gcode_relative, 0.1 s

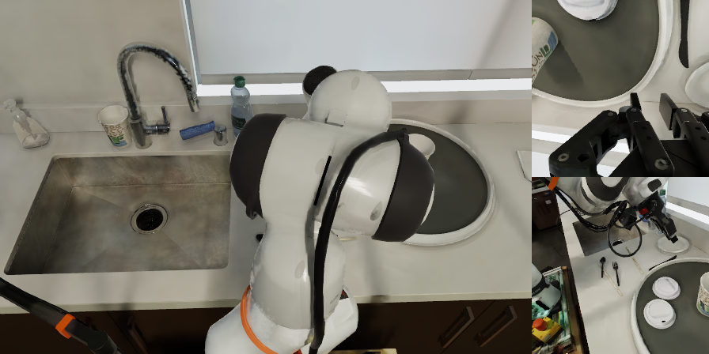R 554 -195 154, 44 -31 -84, 24 95 -22, 28. Camera -241 36 913, 65 -2 -76, -4 -100 0

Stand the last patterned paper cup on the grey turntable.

G91 G1 X0.1 Y14.4 Z0.6 A-0.1 B0.0 C1.6 S27.7
